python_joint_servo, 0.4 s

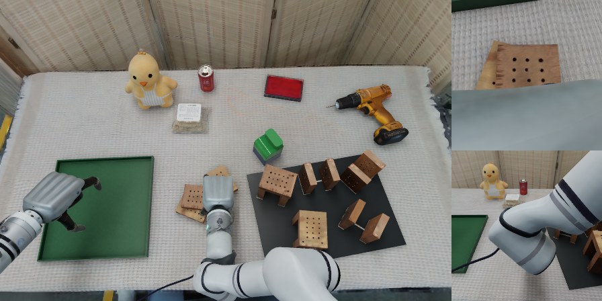R joints 97 -119 10 -62 21 70 -34, 439 44 35, 9 58 -81, 99 -16 0, 67, tips -21 85 135, -29 141 150, -37 81 95, -41 87 70, -53 92 57. L joints -47 -40 5 -111 69 42 4, 381 301 201, -9 -33 -94, 97 -26 0, 84, tips 0 75 139, 12 149 148, 23 82 97, 37 84 82, 59 86 88. Camera 197 -27 902, 41 1 -91, -3 -100 -2
right.servo_j([1.689, -2.082, 0.176, -1.079, 0.362, 1.215, -0.590])
right.gripper.move(0.067)
right.move_thumb(-0.021, 0.085, 0.135)
right.move_index(-0.029, 0.141, 0.150)
right.move_middle(-0.037, 0.081, 0.095)
right.move_ring(-0.041, 0.087, 0.070)
right.move_little(-0.053, 0.092, 0.057)
left.servo_j([-0.819, -0.690, 0.082, -1.944, 1.202, 0.732, 0.068])
left.gripper.move(0.084)
left.move_thumb(0.000, 0.075, 0.139)
left.move_index(0.012, 0.149, 0.148)
left.move_middle(0.023, 0.082, 0.097)
left.move_ring(0.037, 0.084, 0.082)
left.move_little(0.059, 0.086, 0.088)

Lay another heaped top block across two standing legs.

right.servo_j([1.708, -1.912, 0.217, -1.333, 0.373, 1.326, -0.596])
right.gripper.move(0.023)
right.move_index(-0.030, 0.140, 0.150)
left.gripper.move(0.090)
left.move_thumb(0.000, 0.076, 0.139)
